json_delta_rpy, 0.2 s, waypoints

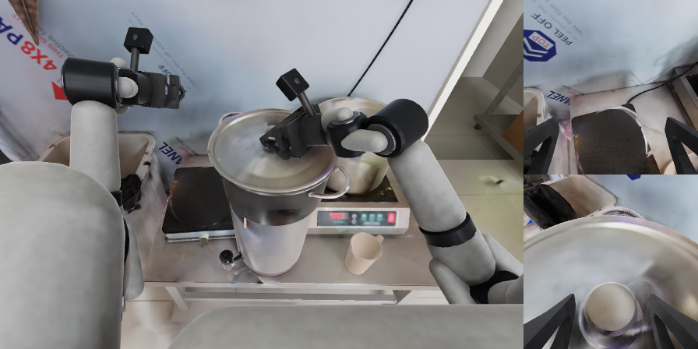R 507 30 494, 56 66 -49, 77 -64 1, 61. L 624 283 528, 85 -17 -50, -20 -98 0, 87. Base. Camera 65 59 821, 70 0 -71, 0 -100 0

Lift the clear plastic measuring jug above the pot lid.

{"right": {"position": {"x": -0.6, "y": 0.4, "z": -0.3}, "rotation": {"roll": 0.1, "pitch": 0.1, "yaw": 0.1}, "grip": 0.69}, "left": {"position": {"x": 0.1, "y": -0.2, "z": -0.1}}, "base": {"forward": 0.1, "left": 0.1, "turn_left": 0.0}}
